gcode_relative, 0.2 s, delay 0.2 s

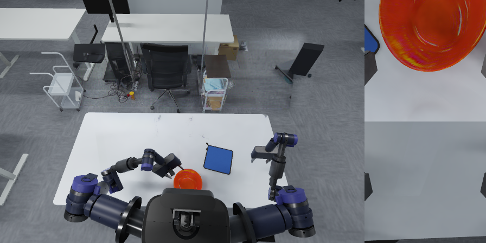R 409 -476 165, -1 -1 -100, 0 -100 1, 90. L 294 74 175, -1 -44 -90, -50 78 -37, 90. Camera -145 2 1397, 57 4 -82, 6 -100 -1

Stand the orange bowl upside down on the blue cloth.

T1 G91 G1 X0.0 Y0.0 Z0.0 A0.0 B0.0 C0.0 S89.0
T2 G91 G1 X-3.8 Y0.7 Z-1.3 A-0.1 B0.0 C-0.9 S89.6
